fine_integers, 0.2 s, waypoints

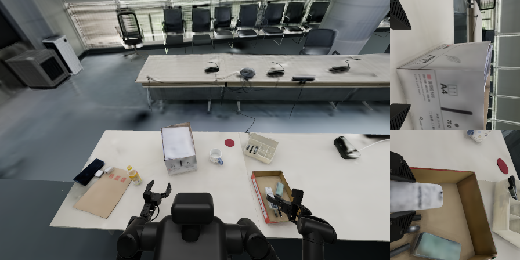R 275 -505 78, 65 26 -72, 1 -94 -33, 49. L 377 229 110, 96 -15 -25, -15 -99 2, 108. Camera -106 -34 1166, 67 3 -74, 1 -100 -3
27535,-50510,7769,-26418,1475,-9742,4889,37749,22893,10953,23981,-1697,18511,10780

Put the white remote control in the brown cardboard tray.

27324,-50036,4453,-26348,1504,-9599,705,37749,22893,10953,23981,-1697,18511,10780
